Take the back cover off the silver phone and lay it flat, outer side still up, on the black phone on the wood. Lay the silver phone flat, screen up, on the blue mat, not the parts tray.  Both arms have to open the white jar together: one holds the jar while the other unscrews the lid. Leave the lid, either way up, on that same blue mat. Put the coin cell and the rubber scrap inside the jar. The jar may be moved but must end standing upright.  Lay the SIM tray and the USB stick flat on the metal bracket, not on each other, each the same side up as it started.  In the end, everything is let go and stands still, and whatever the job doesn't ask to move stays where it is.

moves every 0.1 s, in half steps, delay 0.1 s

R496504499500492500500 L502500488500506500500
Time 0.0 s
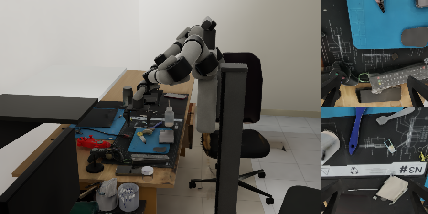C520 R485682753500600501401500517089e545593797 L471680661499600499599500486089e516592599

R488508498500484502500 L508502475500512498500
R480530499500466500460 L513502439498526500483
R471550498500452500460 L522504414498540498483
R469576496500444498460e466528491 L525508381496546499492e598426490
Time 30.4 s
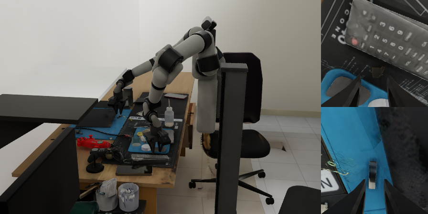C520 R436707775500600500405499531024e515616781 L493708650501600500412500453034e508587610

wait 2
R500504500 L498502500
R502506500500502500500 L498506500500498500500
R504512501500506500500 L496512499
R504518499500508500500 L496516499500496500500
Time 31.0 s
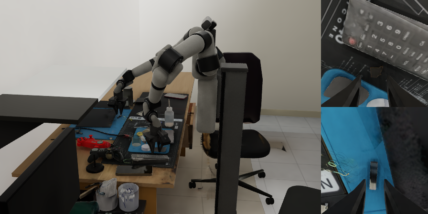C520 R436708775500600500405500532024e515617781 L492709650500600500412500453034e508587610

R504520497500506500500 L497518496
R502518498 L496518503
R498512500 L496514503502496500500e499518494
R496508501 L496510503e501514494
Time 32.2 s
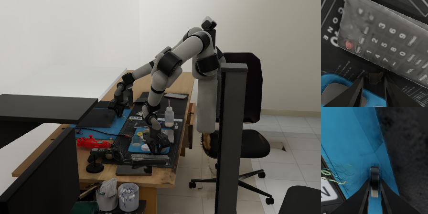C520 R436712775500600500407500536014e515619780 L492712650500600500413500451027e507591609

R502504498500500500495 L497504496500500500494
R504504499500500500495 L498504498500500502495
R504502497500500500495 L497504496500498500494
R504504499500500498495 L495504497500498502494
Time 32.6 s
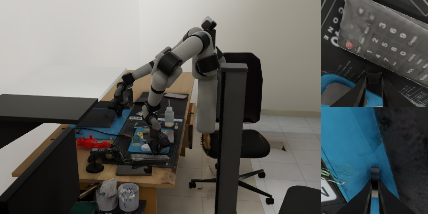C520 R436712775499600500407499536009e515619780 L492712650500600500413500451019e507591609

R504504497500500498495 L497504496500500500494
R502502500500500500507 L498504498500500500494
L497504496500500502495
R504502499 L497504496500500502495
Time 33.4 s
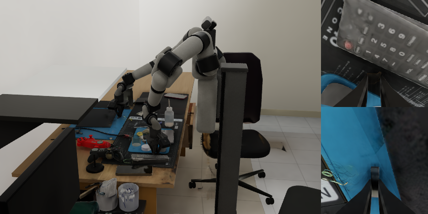C520 R437712774500600500406500535009e516618781 L491711650500600500413500451016e507590609

R537442521500512502500 L481446525
R554430535503518504500 L469442537500502498500
R580446547505522505500 L450442560
R600466550505526505500 L445448577
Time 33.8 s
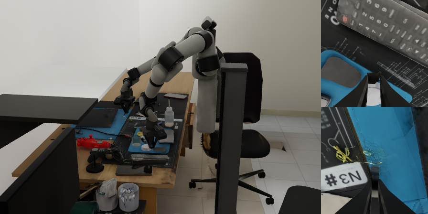C520 R449704775502600498410502543009e524612788 L486701654499600499413498450016e507586611

R606488549505526503500 L437464582
R606508549504526499500 L432480575500504500500
R580522537502520500500 L447496568
R555526528502514502500 L462508560
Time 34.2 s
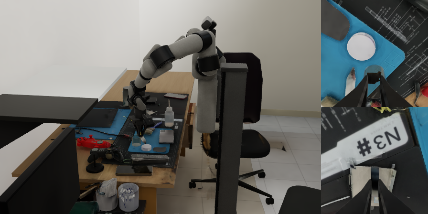C520 R471705782501600499418501557009e538606796 L472694670497600500412497452016e499586619

R523522517503506504500 L485514535
R501518506 L499514518
R486508504 L503506508
R484502504 L502502502
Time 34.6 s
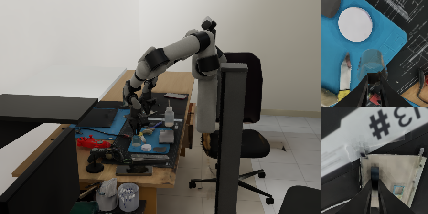C520 R479711784502600499421502561009e542607798 L467696676497600499412498453016e494589625

R483496507 L505498503
R485496506 L505500503
R487496506 L505500503
R487496506 L504500501
R487496506
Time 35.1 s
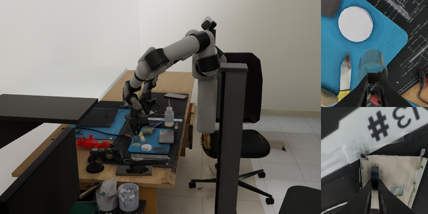C520 R478711784502600499421502561009e542607798 L467696676498600500412498453016e494590625

R487496506
R487496506
R487496506
R487496506
R487496506
R487496506
R487496506
R487496506
R490496503503500504514 L498500502
R496496501503500504512 L499502504
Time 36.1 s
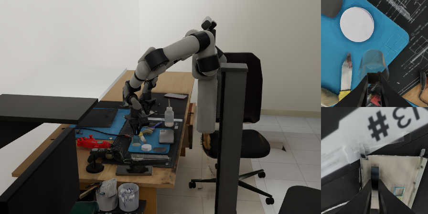C520 R478711784501600499421502561011e542607798 L468696676499600500412499452016e494590625

R496496501501500504507 L499510506
R499496504 L499516506
R498490502 L499518504
R498486500 L497518505
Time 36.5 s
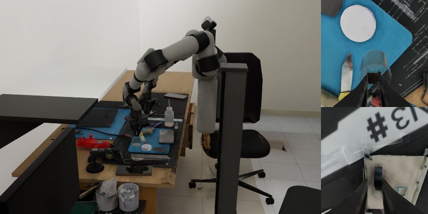C520 R478711784500600500421500561020e542607798 L468698677500600500412500452016e493591626

R498466502497498505500 L496514503
R497444505491494509500 L494510503
R500418514481488519540 L494504501500502502514
R507402521471484524540 L494502501500502502507
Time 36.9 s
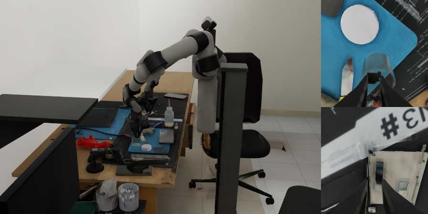C520 R480706781497600492418502558027e547601799 L468701677501600499412501452018e493593627

R521396529464480528540 L496502501
R527396530458476528536
R531404530455476527524 L498496500
R531416534455478525509 L498488500
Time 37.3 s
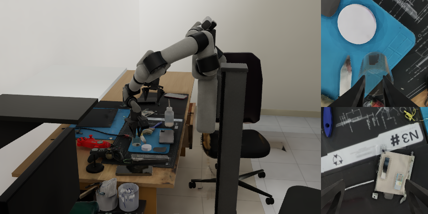C520 R485687782483590460409501542085e561585798 L468701677500600499412500453023e493593627

R534430525451476521500 L496474503500496502500
R535436519450474517500 L496464503500490502500
R529450516456476515500 L488466504501474504500
R520458511460476514500 L482474503501460504500
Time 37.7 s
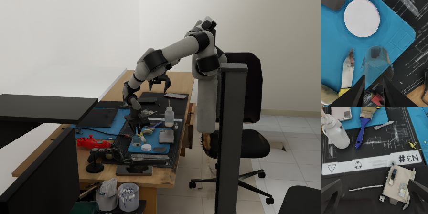C520 R494674786482566427403501525089e563583798 L468697679500600501415501447023e493591626

R511474504471484508500 L477490505503442506509
R505484503483490507500 L467500507503428508509
R498486500493494505500 L464506503501424508506
R490488503 L468510505501426508500
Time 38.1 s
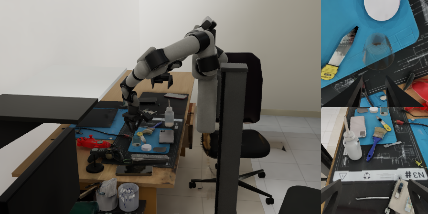C520 R498670787487550414401502516089e560589799 L463694682496600503445500416030e495590624

R491488505 L470512504501426506500
R491488505 L473512506501426506500
R488488504 L474512514499426506500
R489488506 L476512516499426504500
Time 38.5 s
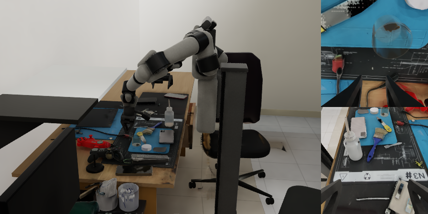C520 R498670787487550414401501515089e560589799 L455697683489599500499500400031e495593622

R492492503 L472512516499428504500
R494494503 L474512526499430504500
R496496501 L470516531497428505500
R498496500 L466518531496428503500
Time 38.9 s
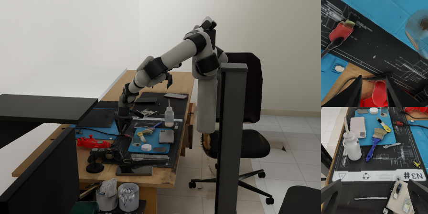C520 R497669787487550414401500515089e560589799 L447699686486599492552500414031e492600625

L456524533496430501500
L448526534496430501500
L459530536496444501500
L471530537498460498500
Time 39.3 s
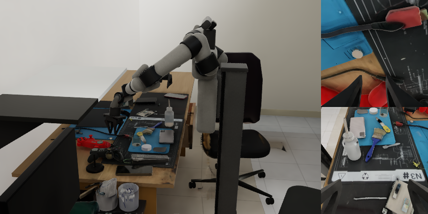C520 R497669787487550414401500515089e560589799 L435703691489598483587501451031e487611636

L485524524500478498500
L494516513500490498500
L499508504
hold
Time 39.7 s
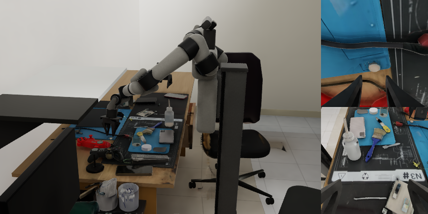C520 R497669787487550414401500515089e560589799 L432707696492598481593501464031e485617645

hold
hold
L502502498
L502504498
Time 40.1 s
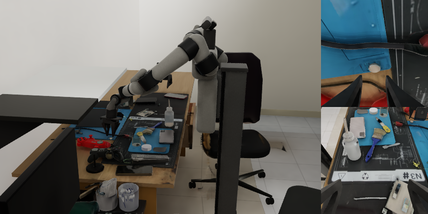C520 R497669787487550414401500515089e560589799 L432707696493598481594500465031e485617646

L502512500
L500516500
L500516502
L501514504
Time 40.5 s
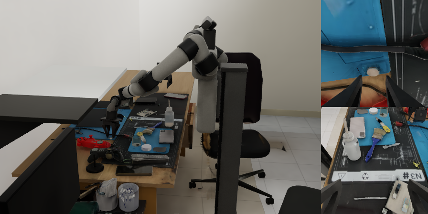C520 R497669787487550414401500515089e560589799 L432710695494598480594499466031e485618646

L499510504
L498508502
L498506502
L498506502
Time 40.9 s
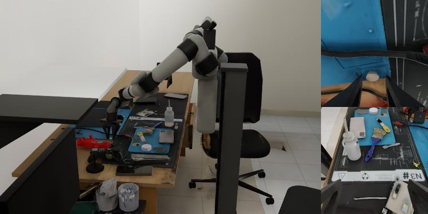C520 R497669787487550414401500515089e560589799 L432711695494598480594499466031e485620647

L498506502500502502495
L498506502500502502495
L500506502500502500494
L502506500500502500494
L504504499500500500494
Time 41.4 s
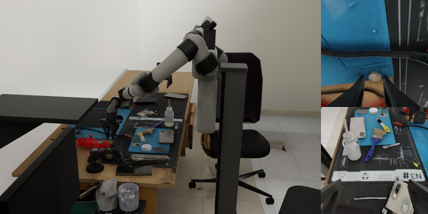C520 R497669787487550414401500515089e560589799 L431711696493598480594500466023e485620647

L504502501500500500494
L504502499500500500494
L502502500500500500494
L502502500500500500494
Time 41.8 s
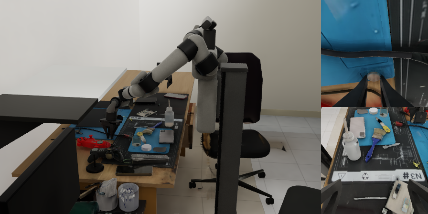C520 R497669787487550414401500515089e560589799 L431711696492598480594501466016e485620647

L502502500500500500494
L502502500500500500495
L502502500500500500507
L502496500
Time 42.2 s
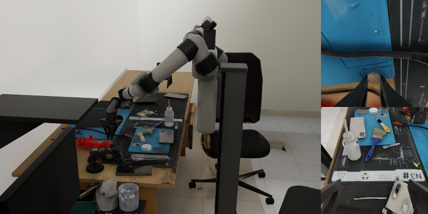C520 R497669787487550414401500515089e560589799 L431711696492598480594501466016e485620647

L502490500
L508474499502504498500
L509460493502508498500
L525450476504522499500
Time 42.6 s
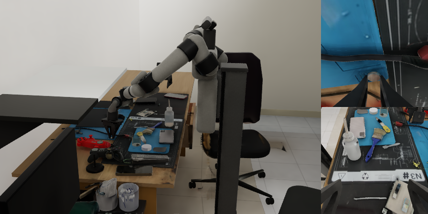C520 R497669787487550414401500515089e560589799 L434710696493598482593500464016e486618644

L543446465508534499500
L567454448509546495500
L575458436511552494500
L581460433511556492500
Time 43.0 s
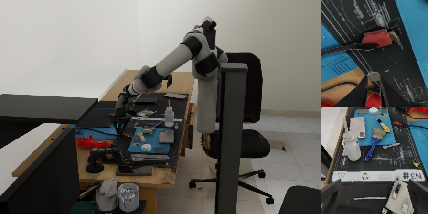C520 R497669787487550414401500515089e560589799 L447702691494599491578499438016e490608629

L581460435509556493500
L563466446507546495500
L546472457505536495500
L523482474502522500500
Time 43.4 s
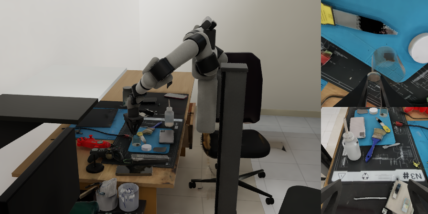C520 R497669787487550414401500515089e560589799 L465698680500600499550499413016e500597614

L510490488500512502500
L497492496500506502500
L494490501
L490490501
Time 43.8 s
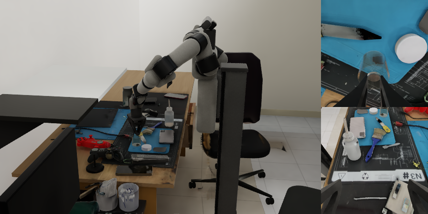C520 R497669787487550414401500515089e560589799 L469697677501600499542499409016e502595612

L490492499
L492490499
L492490501
L494494499
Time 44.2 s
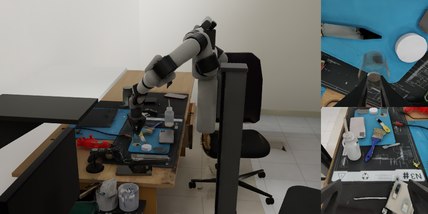C520 R497669787487550414401500515089e560589799 L468697677501600499542499409016e502594612

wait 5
L500500500
L498502500
L495508497
L493514495
L491520493
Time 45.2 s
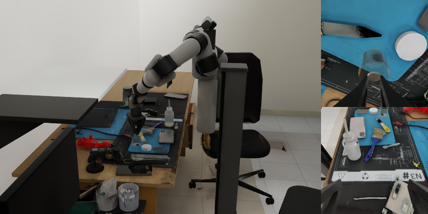C520 R497669787487550414401500515089e560589799 L468696677501600499541499409016e502594612

L491524493
L496524501
L496522503
L496516503
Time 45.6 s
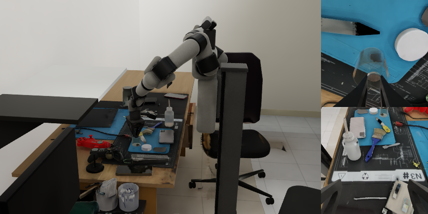C520 R497669787487550414401500515089e560589799 L467700676500600499542499409016e502596612

L496512501
L496508501502498502514
L496506501500498502506
L498506498
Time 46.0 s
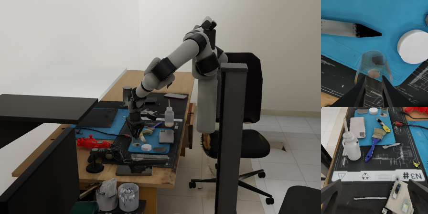C520 R497669787487550414401500515089e560589799 L467701676500600500542500409022e501597612

L498504498
L498498500
L498492500
L500478500500502500500
L504464501500506500500
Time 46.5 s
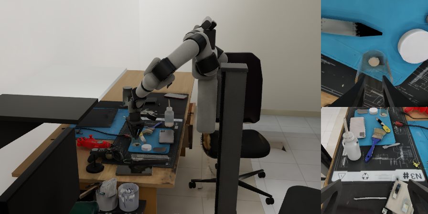C520 R497669787487550414401500515089e560589799 L466701676500600500542500409022e501596612

L513460506500520500500
L522464511500532500500
L533476517498550500540
L543484520498562500540
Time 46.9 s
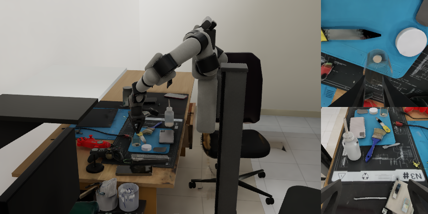C520 R497669787487550414401500515089e560589799 L469694679499600501525501403029e502592612

L550494525500566498537
L549496533502570500518
L547500533500570500507
L551502533500570500500
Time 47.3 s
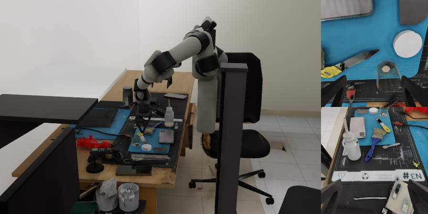C520 R497669787487550414401500515089e560589799 L478693682500600499477499403072e500591615

L552504535502570500500
L553508533502570498500
L553512533500570498500
L553514533502570500500
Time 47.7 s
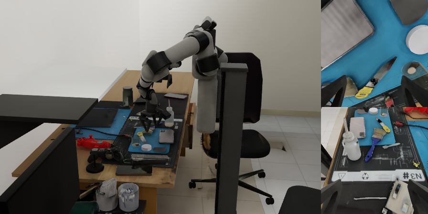C520 R497669787487550414401500515089e560589799 L488695688499600499433499426073e496592621

L556518534502570498500
L557522532499570496500
L557526532500568498500
L555528530500566498500
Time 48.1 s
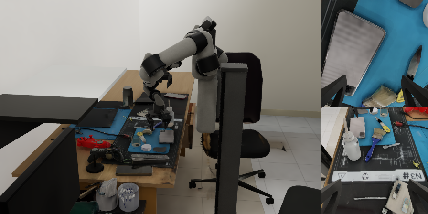C520 R497669787487550414401500515089e560589799 L496699694498600500406498467073e491597630

L548528523501554496500e485544537
L539526520501540496500e490540528
L525520508500522498500
L517514506500510498500
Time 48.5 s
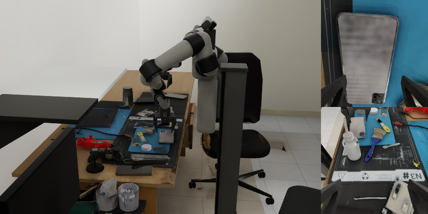C520 R497669787487550414401500515089e560589799 L504704698498600500400498501073e488604636

L504508501
L502504498
L501502496
L499502496
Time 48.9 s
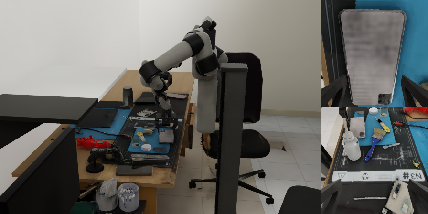C520 R497669787487550414401500515089e560589799 L505705699499600501400499504073e488606638

L501502496
L501502496
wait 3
L500504500
L502506502
L505508503
L505510503
L503510504
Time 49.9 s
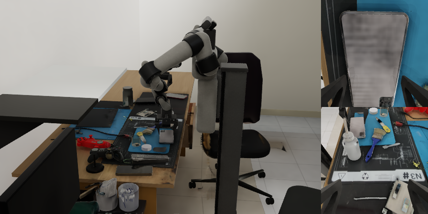C520 R497669787487550414401500515089e560589799 L506706699499600500400499504073e487606638

L503508506
L503504506
L501502504
hold
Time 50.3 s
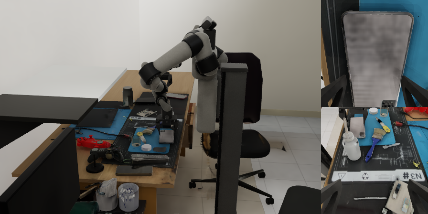C520 R497669787487550414401500515089e560589799 L507707699500600500400500504073e487607638

L496502503
hold
hold
L498504502
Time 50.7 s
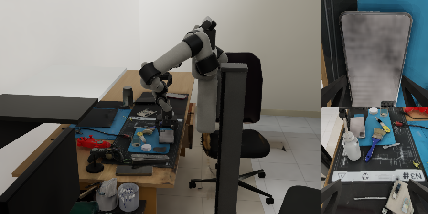C520 R497669787487550414401500515089e560589799 L506708699500600500400500504073e487608638

L498508502
L498508502
L500508502
L500506502
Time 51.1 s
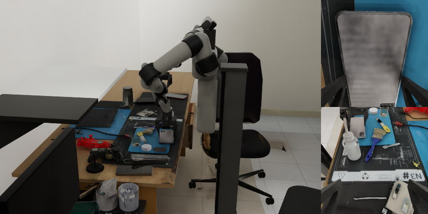C520 R497669787487550414401500515089e560589799 L506709699499600500400499504073e487608639

L500504500
L500504500500500498482
L500504498500500498482
L498506498500500500487
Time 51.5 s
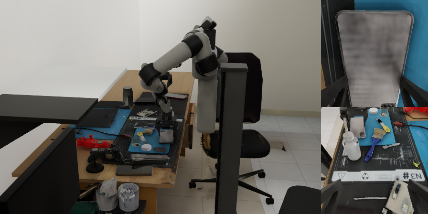C520 R497669787487550414401500515089e560589799 L506709699499600500400499504068e487609639

L498506498500500500488
L498500498500500500488
L499496496
L499486496
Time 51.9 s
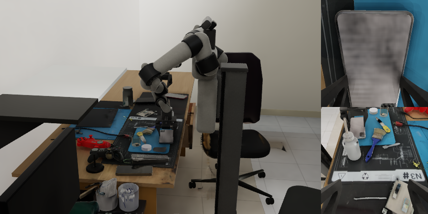C520 R497669787487550414401500515089e560589799 L506709699500600500400500505068e487608639

L502478498
L500476500
L500480500
L498486500
L498490500
